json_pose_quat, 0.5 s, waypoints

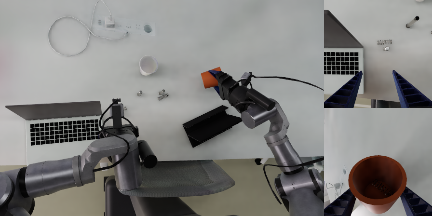R 521 -248 79, 67 19 -72, -57 -49 -66, 76. L 316 169 123, 37 3 -93, 9 -100 0, 64. Camera 292 202 912, 11 -25 -96, -3 -97 25
{"right": {"position": [0.521, -0.248, 0.079], "rotation": [0.257, -0.820, 0.434, -0.270], "gripper": 0.076}, "left": {"position": [0.316, 0.169, 0.123], "rotation": [0.009, -0.981, -0.043, -0.187], "gripper": 0.064}}

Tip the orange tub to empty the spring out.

{"right": {"position": [0.532, -0.219, 0.075], "rotation": [0.260, -0.738, 0.591, -0.197], "gripper": 0.065}, "left": {"rotation": [0.008, -0.981, -0.044, -0.187], "gripper": 0.065}}
